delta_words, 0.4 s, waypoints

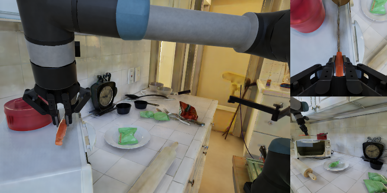R -179 192 391, -11 94 33, 95 0 31, 13. Camera 461, 2 31 95, 100 -6 0

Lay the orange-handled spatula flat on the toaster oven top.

R left 1 down 4 away 1 tipaway 0 close 13
